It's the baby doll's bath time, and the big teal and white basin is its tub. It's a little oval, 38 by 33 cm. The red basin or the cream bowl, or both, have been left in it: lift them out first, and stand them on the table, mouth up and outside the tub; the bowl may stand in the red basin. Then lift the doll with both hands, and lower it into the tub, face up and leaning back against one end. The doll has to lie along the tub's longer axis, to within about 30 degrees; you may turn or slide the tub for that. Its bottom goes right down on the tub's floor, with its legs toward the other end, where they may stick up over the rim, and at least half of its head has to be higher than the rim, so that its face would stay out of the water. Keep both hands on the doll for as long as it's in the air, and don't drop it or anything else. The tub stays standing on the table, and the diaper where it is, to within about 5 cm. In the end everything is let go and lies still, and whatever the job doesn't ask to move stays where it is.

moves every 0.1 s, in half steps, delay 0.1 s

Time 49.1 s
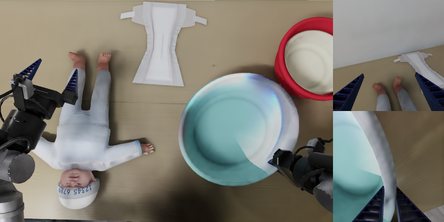C582 R584721242486598515571521433022e624625182 L426680310527524593596500472104e411669179

R522502522496466500490
R520502522498466500490
R514502525498464500490
R512504525496464500490e483530534
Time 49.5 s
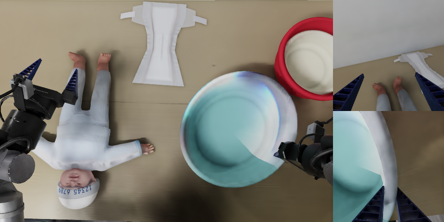C582 R589720248482598511587521454023e622628188 L426680310527524593596500472104e411669179

R508504527496462500490e479532538
R504502530498464502490
R501500532498464502490
R498502530498464500490
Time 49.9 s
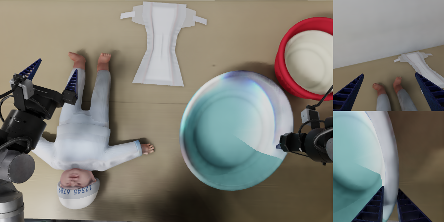C582 R591721255480598505596521480023e618633196 L426680310527524593596500472104e411669179

R494502531498464500490
R492502531498462500490
R492502527496466498490
R490502521496472498490
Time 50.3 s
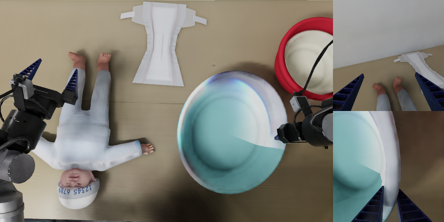C582 R589721264479598498597521510024e612635206 L426680310527524593596500472104e411669179

R491504517498476500490
R496504504498488500490
R498502502498490498490
R496502504498488498490
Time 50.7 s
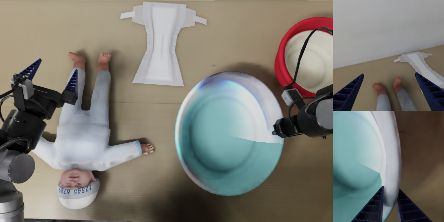C582 R588721267479598496596521520024e608636211 L426680310527524593596500472104e411669179

R494504504498486498490
R496504502498488498490
R496504500496488498490
R496504502496488500490
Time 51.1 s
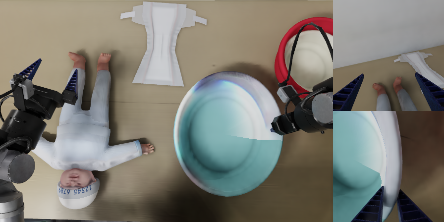C582 R586720269480598495594520528024e605636214 L426680310527524593596500472104e411669179

R498504500498490500490
R500502496
R502502494
R502502494
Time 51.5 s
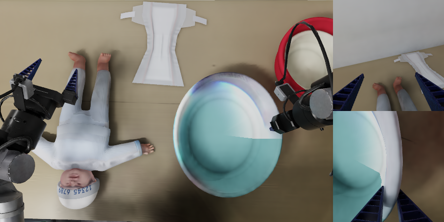C582 R586721270480598493592521533024e603636216 L426680310527524593596500472104e411669179

R502502494
R502502494
R502502494
R502502496
R502502498
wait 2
R502500498498486502490
R504500496496470504490
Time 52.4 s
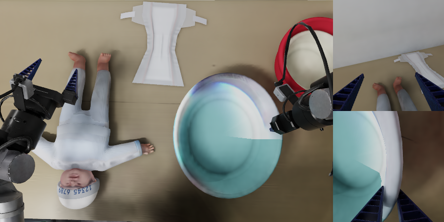C582 R586721270480598492590522538025e602636217 L426680310527524593596500472104e411669179

R504500496495468506490
R502498498496468506490
R502498500498484504490
hold
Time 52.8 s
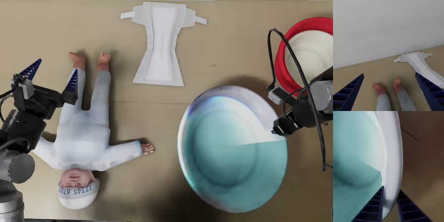C582 R587721268480597484579526555024e599636220 L426680310527524593596500472104e411669179

R498498504
R498498504
R498498504
R498498504
R500498504
hold
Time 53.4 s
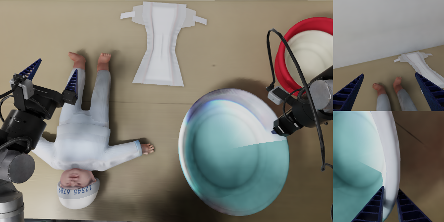C582 R587721268479597484579526555023e599636220 L426680310527524593596500472104e411669179

hold
hold
hold
R500500502500500500529
R500500502500500500529
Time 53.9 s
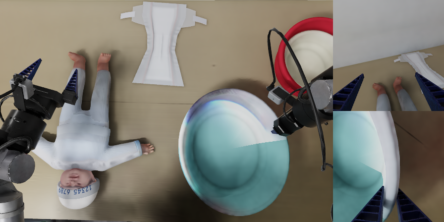C582 R587721269479596484579526555028e599636220 L426680310527524593596500472104e411669179

R498500500500500500523
R498500500500500500505
hold
hold
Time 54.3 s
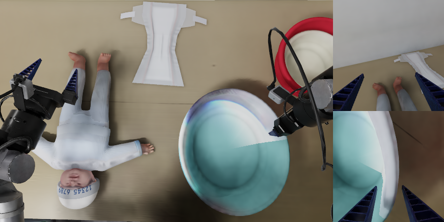C582 R587721269479597484579526555051e599635220 L426680310527524593596500472104e411669179

hold
R504472504
R511446507
R499428512502506498534
R485430507504512496534
R480446506504508498520
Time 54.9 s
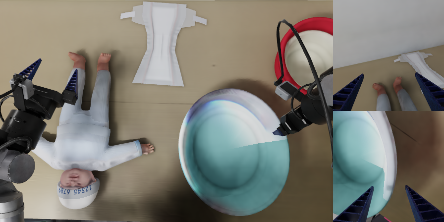C582 R587710270480597485582525551073e602631220 L426680310527524593596500472104e411669179

R464464497504514496500
R443474491504522494500
R433476487504522494500e515482491
R435478485503524492500e510478497
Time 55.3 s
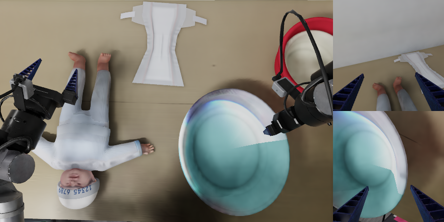C582 R579702269483598490590520539085e605629218 L426680310527524593596500472104e411669179

R437476485503524490500
R435478485505524492500
R435476487505524490500 L493508489492494497482
R435476487503522490500 L484516477481488491482
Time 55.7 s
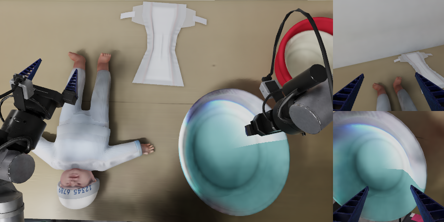C582 R564697266489599497598511516085e605626219 L425681309525527593597499474096e411670179

R433476487503522492500 L480518472479486490491
R435478487505524492500e478480526 L477518470479486490500
R435478487505524492500e474474528 L479520470477484490500
R437476485503524490500 L479520470477484490500
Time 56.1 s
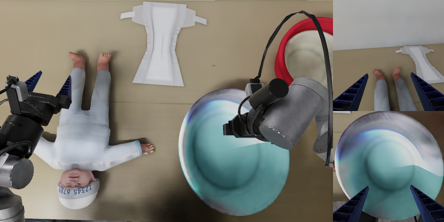C582 R550692264496600502600505496085e599624224 L421686303518541589598487486086e413671177

R437476485503524490500 L481518469479486488500
R435476487503524492500 L479518470477486490500
R435478487503524492500e451470534 L477520470477484490500
R435478487503526492500e447462534 L480514474479484490500
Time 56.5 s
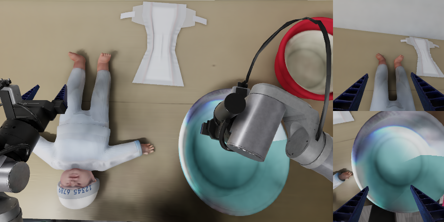C582 R537687261503600503597498475085e590622231 L417691296512555583597477501086e413671178

R437482487503524492500 L480516472477486490500
R435486487502524496500 L478516472477486490500
R435490489500526498500 L478516472479484490500
R435492489498526500500e447472518 L478518472477484490500
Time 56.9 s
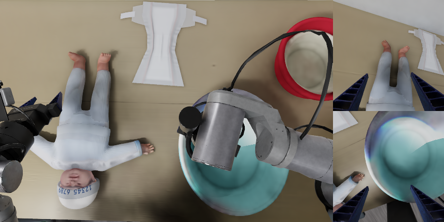C582 R524684259507600504591496459085e580618236 L413694290509566574595471514086e412670180

R433498487496526504500e453468516 L478518472477486490500
R435502491498524504500 L478516474477486490500
R435508489497524508500 L478520472477484490500
R433510489495524510500 L478518472477484490500
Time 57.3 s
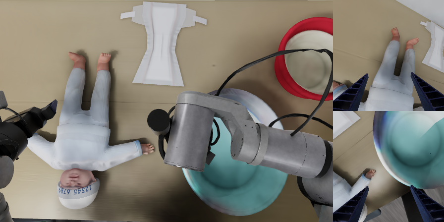C582 R510684256504600501581498442085e570615239 L409699284507578563590468530086e410668183

R433514489493524515500 L479520470477486490500
R431518488493524517500e480512502 L478518472477486490500
R435522489493522519500e486518499 L480518472477484488500
R437524489493520519500 L480518472477484490500e471474508
